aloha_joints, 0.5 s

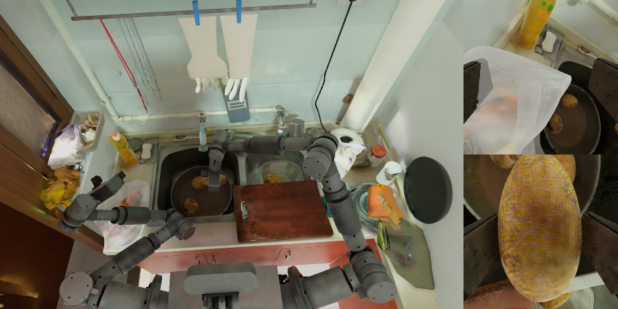R joints -123 -86 149 -80 150 52 -15, 456 43 64, 20 11 -97, 98 -8 19, 59. L joints -1 129 -119 -141 74 136 17, 393 410 224, 77 1 -64, 32 -87 38, 78. Camera -88 -35 1099, 54 -1 -84, -5 -100 -3
[-0.009, 2.249, -2.071, -2.460, 1.299, 2.378, 0.297, 1.00, -2.151, -1.505, 2.593, -1.397, 2.617, 0.908, -0.257, 0.76]

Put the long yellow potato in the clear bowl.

[-0.009, 2.249, -2.071, -2.460, 1.299, 2.378, 0.297, 1.00, -2.103, -1.297, 2.423, -1.588, 2.564, 0.929, 0.067, 0.24]
